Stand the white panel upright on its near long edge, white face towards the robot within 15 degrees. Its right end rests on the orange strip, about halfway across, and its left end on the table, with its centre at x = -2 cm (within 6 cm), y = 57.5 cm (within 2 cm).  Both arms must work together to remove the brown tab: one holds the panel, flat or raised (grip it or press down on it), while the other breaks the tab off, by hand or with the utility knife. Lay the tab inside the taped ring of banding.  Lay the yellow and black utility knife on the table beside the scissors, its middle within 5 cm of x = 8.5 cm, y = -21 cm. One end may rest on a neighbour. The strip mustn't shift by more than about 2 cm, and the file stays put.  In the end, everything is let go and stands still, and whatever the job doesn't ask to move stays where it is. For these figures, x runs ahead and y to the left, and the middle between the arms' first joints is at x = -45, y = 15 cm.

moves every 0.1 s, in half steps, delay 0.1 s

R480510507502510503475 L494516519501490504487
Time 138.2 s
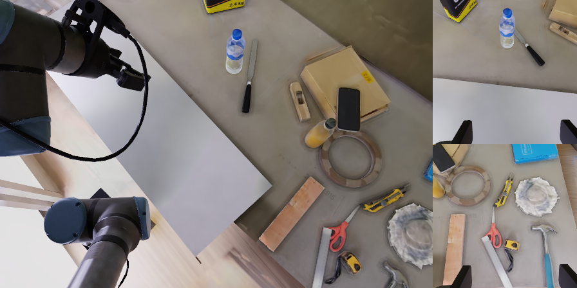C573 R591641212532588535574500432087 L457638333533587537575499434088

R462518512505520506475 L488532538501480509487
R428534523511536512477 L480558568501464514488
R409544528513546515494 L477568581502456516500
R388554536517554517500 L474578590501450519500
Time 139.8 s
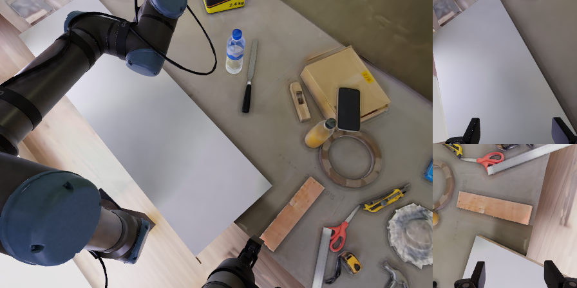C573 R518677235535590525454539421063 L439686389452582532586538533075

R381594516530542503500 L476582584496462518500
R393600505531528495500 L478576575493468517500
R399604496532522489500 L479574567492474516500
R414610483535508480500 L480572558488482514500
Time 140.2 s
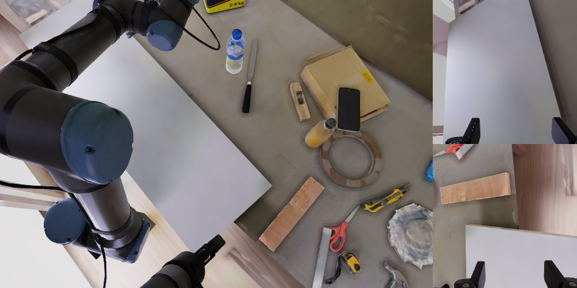C573 R497694238541586532437552443063 L436700404437576517572549550075

R421614476536502474500 L482574557484488512500
R434618466536492464500 L481578553480494510500
R439618463536490462500 L483578552477498509500
R444620459534486458500 L482578547474502509500
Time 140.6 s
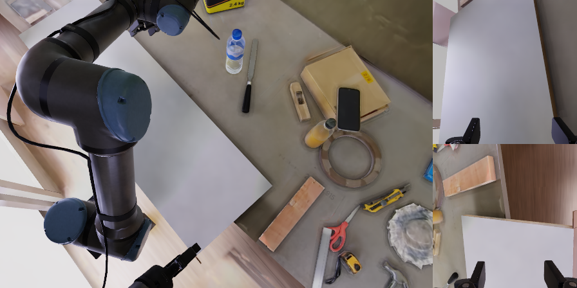C573 R484715233554568549447573457063 L432713414431572504564559549075

R442618458534486461500 L487574547474502509500
R452600463527486466500 L491548529485500506500
R459582470525488472500 L497522512495500504500
R475544486514494485500
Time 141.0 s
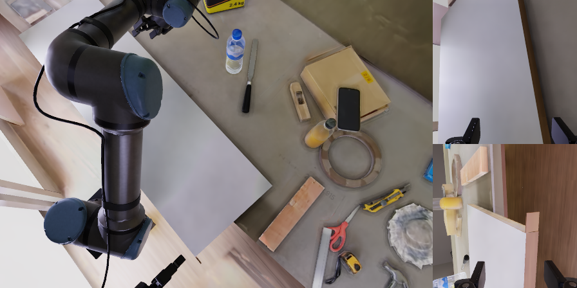C573 R475734226563543565470590469063 L430724420428569495562567541075

R488520494505498494500
hold
hold
hold
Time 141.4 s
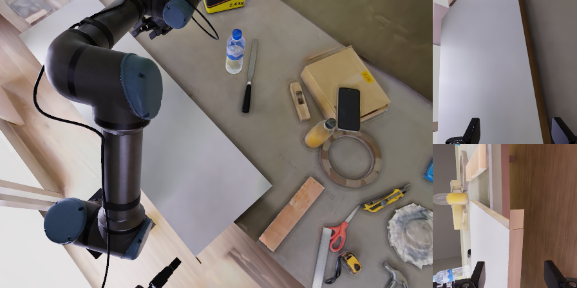C573 R472738225563537568475593472063 L430724420427569496561567541075

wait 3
R509504509508500494500
R519510516515500487500
R533518528527500476500
R541522532531502471500
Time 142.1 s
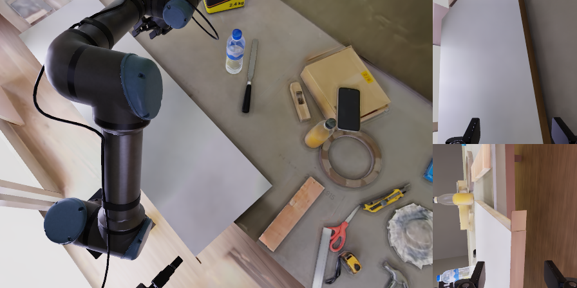C573 R474739226565530570479595478063 L430724420427569496561567541075

R544520537529502472500
R544516537525500477500
R542512538519500482500
R542510538516500484500
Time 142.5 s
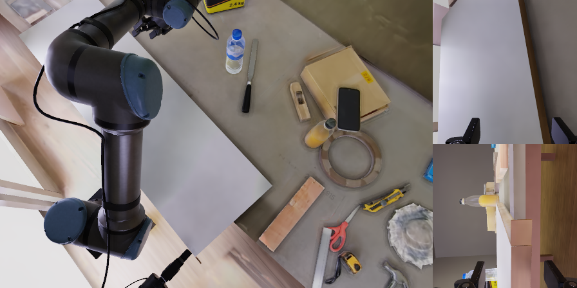C573 R482743233569507572495600495063 L430724420427569496561567541075

R528504525509500491460
R513500511505500496460
R500498500500500500460
R500500500499500498460
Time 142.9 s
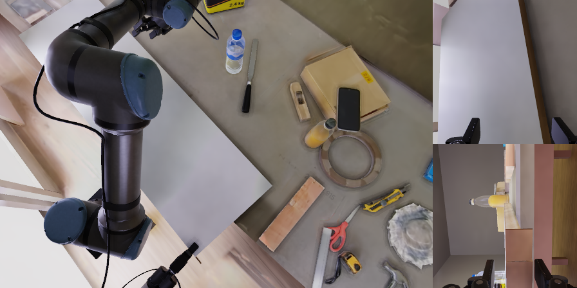C573 R486743237569499572500600501036 L430724420427569496561567541075

R500500500499500498471
R501498502502498499476
R501498502502500499476
R500500500500500500476
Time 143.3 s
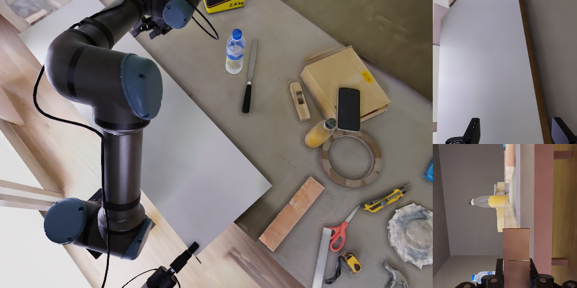C573 R487743237569499573500600501024 L430724420427569496561567541075

hold
R500488500499500498490
R500474500499500496490
R500460500500500493490
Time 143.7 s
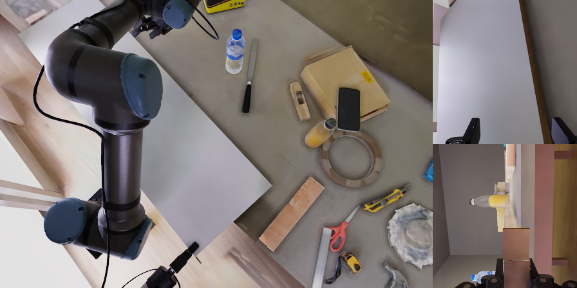C573 R486742237569499572501600500024 L430724420427569496561567541075

R500458500500500493490
R498438501501500492490
R497420502499500491490
R496406505496500491490
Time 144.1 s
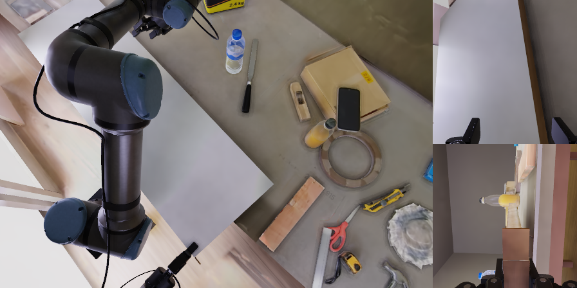C573 R486733237569496573506600500024 L430724420427569496561567541075

R496406505494500492490
R495406506494500492490
R493406507493500493490
R493410507493500493490
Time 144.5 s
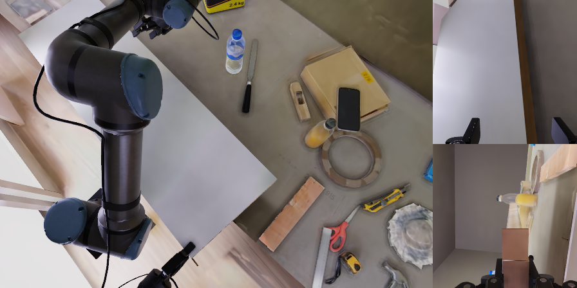C573 R485717238568495573511599497024 L430724420427569496561567541075

R493414507494500495490
R495446504
R498476501
hold
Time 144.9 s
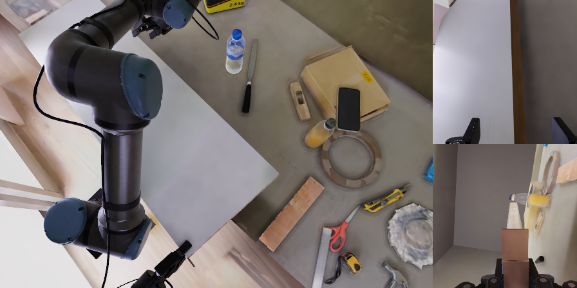C573 R484704239568495573514599494024 L430724420427569496561567541075

hold
hold
L488512497491502509489
L477522495481502518489
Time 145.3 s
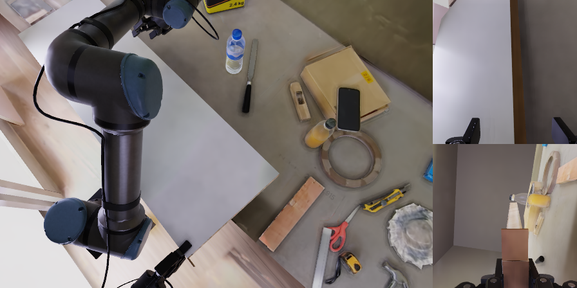C573 R484704239568495573514599494024 L430724420427568496561568541074

L460532489474504529489
L453534487473506531500
L446528482475506528500
L443520482479504525500
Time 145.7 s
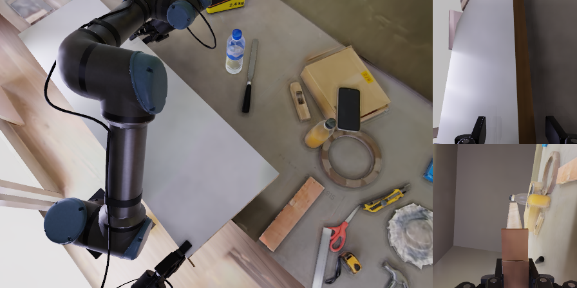C573 R484704239568495573514599494024 L423729418417554489550582528063

L460510489486502515460
L481506494493500507460
L497504500497500500460
L497502500500500500460
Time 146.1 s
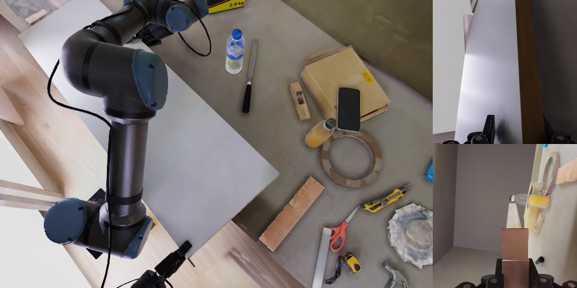C573 R484704239568495573514599494024 L418730417412546487543588521045

L497502500500500500460
L497500500500500500460
L497500500500498500460
R498500501500500500514 L498500501
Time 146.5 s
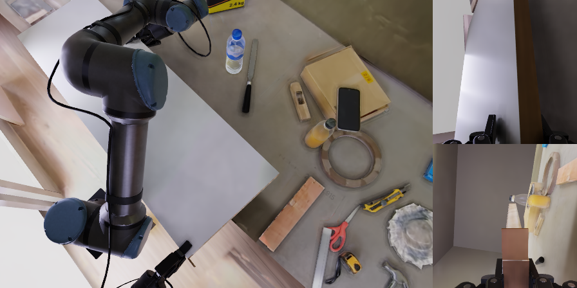C573 R484704239568495573514599494024 L418730417412546487543588521043

R501500502502500499506 L498498501
R507508503503500498506 L504496502500500503490
R514518502505502496500 L509492506
R529528506508504497500 L520490508502500503490
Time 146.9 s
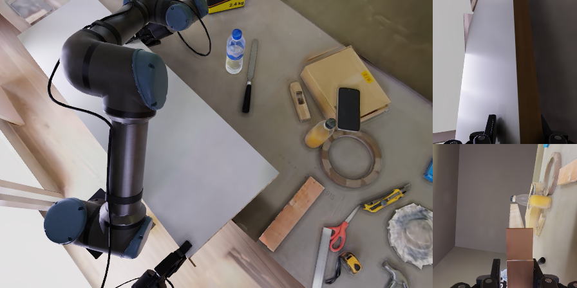C573 R485705239568493573515599495030 L418730417412545486542588521042

R537534508508504497500 L530492511504500502460
R551542510509506499500 L538496512505498504460
R555548512507506500500 L542500514504498505460
R564552513508508501500 L547504513505498504490
